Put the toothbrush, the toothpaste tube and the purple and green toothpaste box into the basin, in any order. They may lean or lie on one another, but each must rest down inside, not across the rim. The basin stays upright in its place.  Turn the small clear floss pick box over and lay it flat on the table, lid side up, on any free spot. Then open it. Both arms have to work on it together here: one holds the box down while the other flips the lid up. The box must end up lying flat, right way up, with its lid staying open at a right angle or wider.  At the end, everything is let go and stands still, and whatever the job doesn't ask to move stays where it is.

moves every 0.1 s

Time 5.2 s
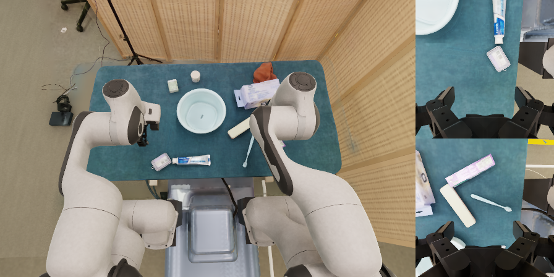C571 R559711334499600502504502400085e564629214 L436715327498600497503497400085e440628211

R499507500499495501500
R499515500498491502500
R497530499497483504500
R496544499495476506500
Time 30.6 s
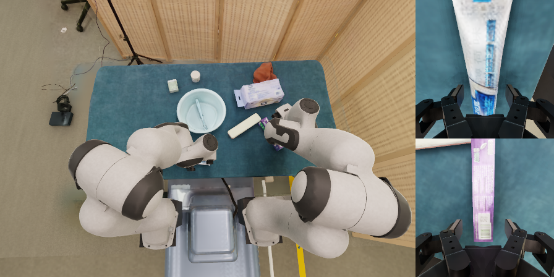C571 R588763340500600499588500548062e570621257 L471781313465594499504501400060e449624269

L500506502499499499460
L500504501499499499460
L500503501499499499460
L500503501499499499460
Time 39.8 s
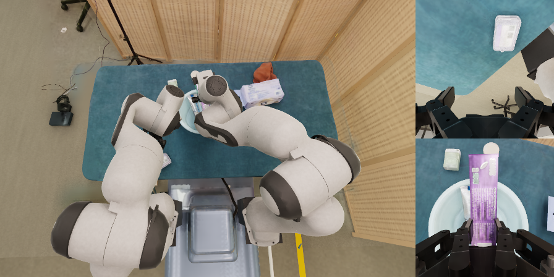C571 R494735378486592536595502531029e553623270 L432738323454583469558502419085e453622240

R505499502499502497490 L494497485496502501500
R505499502499502497490 L494497485496502501500
R504499503 L495498488497502501500
R503499502 L497498492
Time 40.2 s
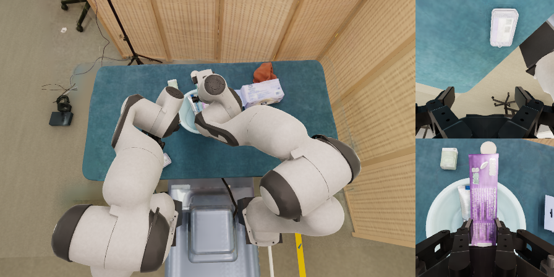C571 R495735379489593536596500530029e553623270 L430737320453582468557500418085e453622239

R502500501 L499499495
L501499498
hold
L502501501
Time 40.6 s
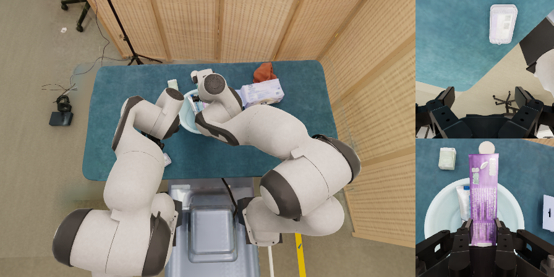C571 R495735379489593536596500529029e554623270 L430737319452582468556500417085e454622237

L502501501
L502501501
L502501501
L502501501
L502501501
L502501501
L502501501
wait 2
R500509500
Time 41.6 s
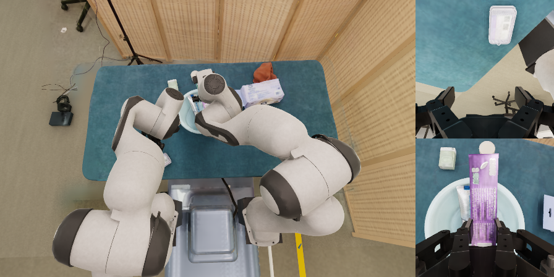C571 R495735379489593536596500529029e553623271 L430737319452582468556500417085e454622237

R500518500
R500533500
R499545501
R498553502
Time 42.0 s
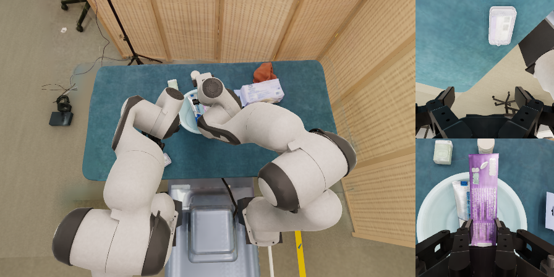C571 R495743379492593535596498529029e553625276 L430737319452582468556500417085e454622237

R498556501
R498550501501500503490
R496543500501500503490
R494530501501500503490
